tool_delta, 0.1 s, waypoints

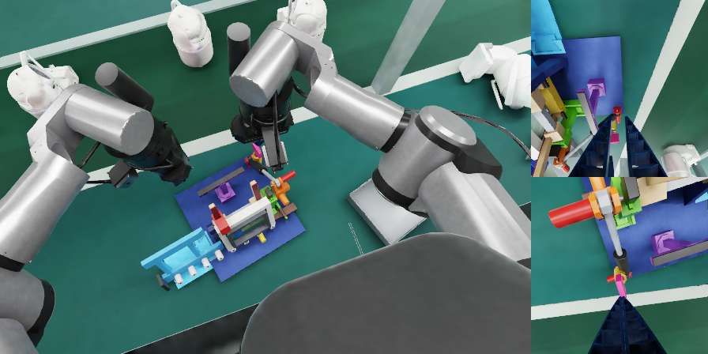R -16 728 341, -6 100 -2, -95 -6 -30, 0. L -164 712 283, 20 97 12, -49 -1 87, 16. Camera 878, 0 94 33, 100 0 0

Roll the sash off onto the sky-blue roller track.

R501500500500501499500 L500500500500500500499
